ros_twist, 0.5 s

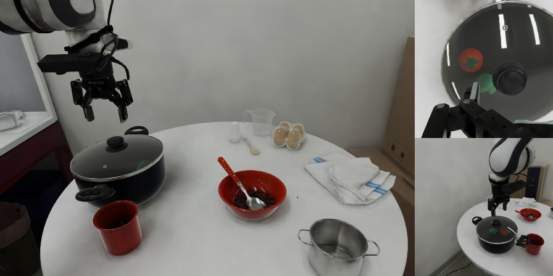R 551 170 217, -3 1 -100, -30 95 2, 88. Camera 148 -364 453, 77 47 -44, 49 -87 -7

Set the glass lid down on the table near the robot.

twist: {linear: {x: 0.011, y: 0.008, z: -0.013}, angular: {x: 0.00, y: -0.01, z: 0.02}}
gripper: {position: 0.088}
